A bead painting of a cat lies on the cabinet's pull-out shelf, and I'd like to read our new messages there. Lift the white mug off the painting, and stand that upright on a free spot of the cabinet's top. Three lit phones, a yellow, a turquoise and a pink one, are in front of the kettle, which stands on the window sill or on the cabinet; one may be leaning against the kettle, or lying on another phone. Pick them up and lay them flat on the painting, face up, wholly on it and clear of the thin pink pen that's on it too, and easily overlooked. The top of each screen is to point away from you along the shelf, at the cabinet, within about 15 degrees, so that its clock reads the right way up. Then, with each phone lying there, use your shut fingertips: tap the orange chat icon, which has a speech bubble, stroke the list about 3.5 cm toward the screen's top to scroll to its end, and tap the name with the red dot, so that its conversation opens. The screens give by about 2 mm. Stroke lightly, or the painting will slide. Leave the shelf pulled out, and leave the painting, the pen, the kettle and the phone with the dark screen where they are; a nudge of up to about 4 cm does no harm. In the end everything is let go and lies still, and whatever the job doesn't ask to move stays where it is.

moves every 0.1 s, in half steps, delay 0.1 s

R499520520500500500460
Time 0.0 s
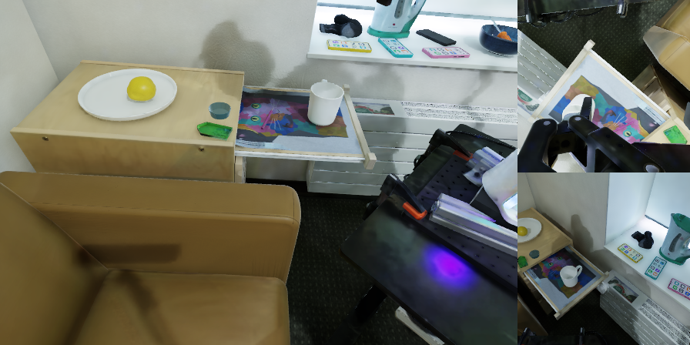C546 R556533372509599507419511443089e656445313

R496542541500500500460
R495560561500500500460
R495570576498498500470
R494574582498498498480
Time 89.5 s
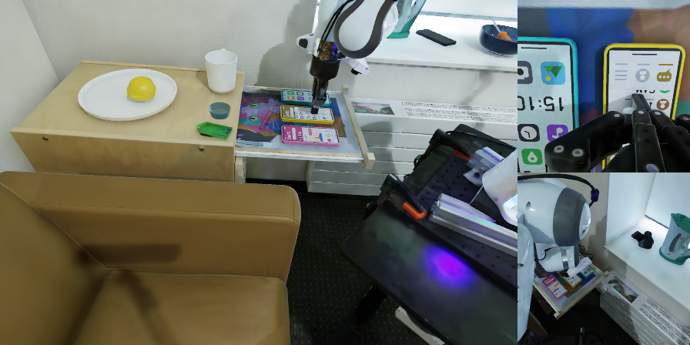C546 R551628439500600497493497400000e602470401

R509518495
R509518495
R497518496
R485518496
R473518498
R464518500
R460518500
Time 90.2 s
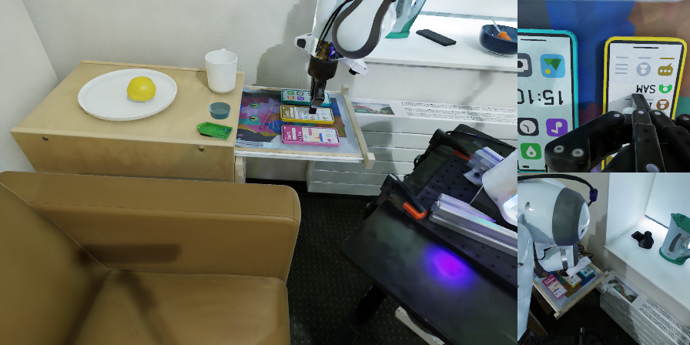C546 R549628439500600497494497400000e601470401

R460518500
R462518500499506496500
R462520502499506496500
R474502502497506496500
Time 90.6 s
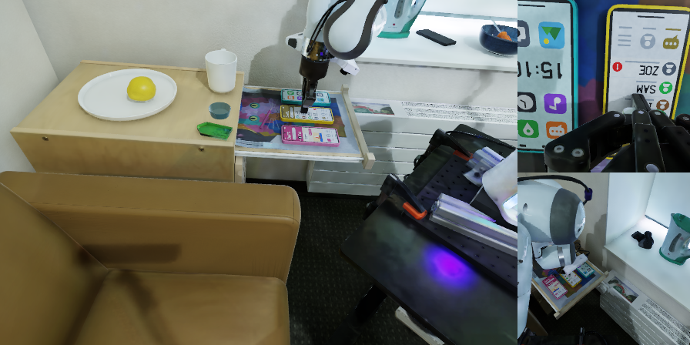C546 R543628439499600498496498400000e599471400

R480484499497506496500
R485468496497506496500
R491452495497506496500
R514450496499506496500
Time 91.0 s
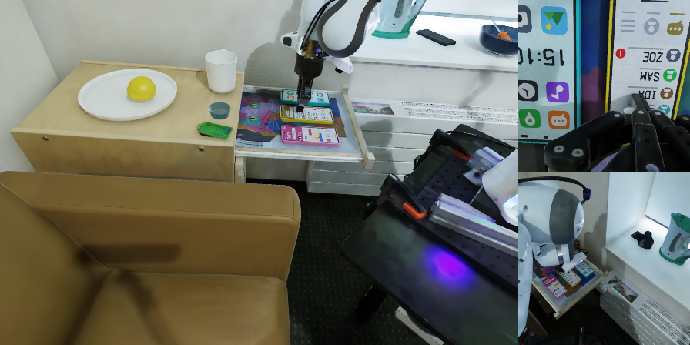C546 R540628440499600498495498400000e598472400

R532452495499506496500
R545458491499504496500
R542466485
R540472482
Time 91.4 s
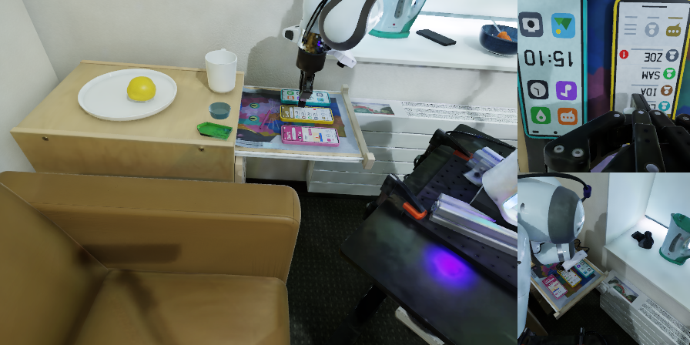C546 R542624441500600498493498400000e600470399

R533476481
R532480483
R530480485
R528480488
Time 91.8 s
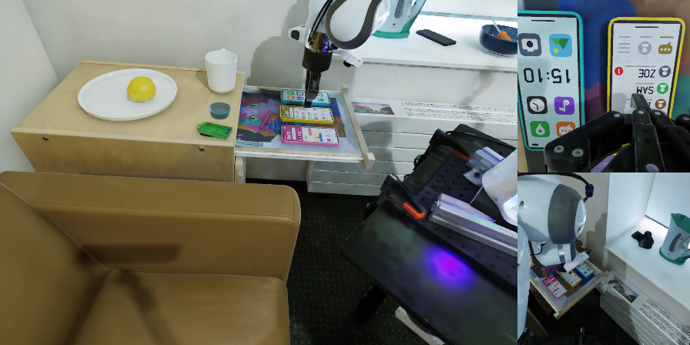C546 R546624440501600497492498400000e601468399

R529480490
R523480490
R517480491
R511480492
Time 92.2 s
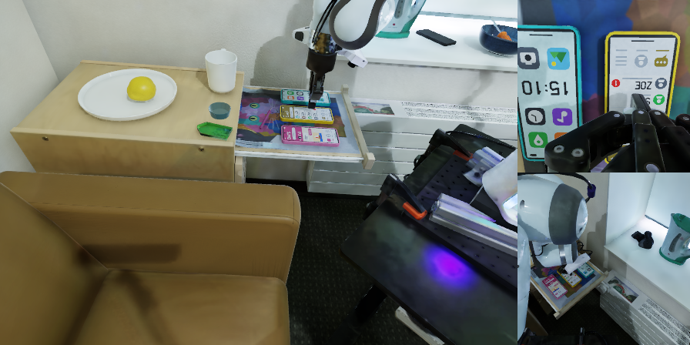C546 R549624440501600497492497400000e602467399

R509480495
R507480495
R507480495
R506486497
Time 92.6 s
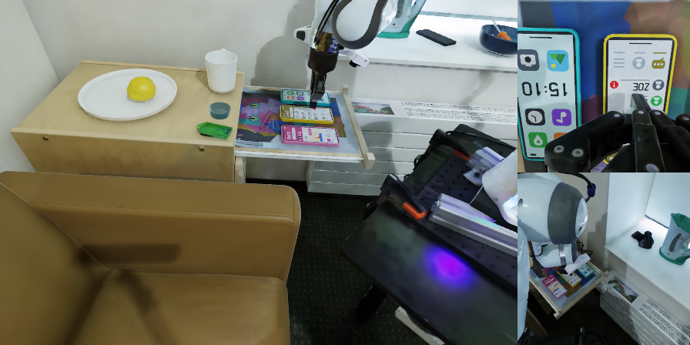C546 R549623439501600497492497400000e603466398

R504492497
hold
hold
R498504500
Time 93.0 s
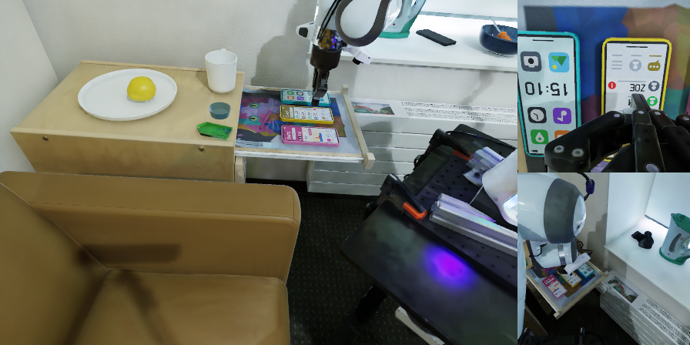C546 R550621439501600498493498400000e604464397

R496504501
R496504501
R496504501
R496504503
R498504502
R498504502
R498504502
R496504503
R496504501
R498516502
R503528504
R503542506
R503552508
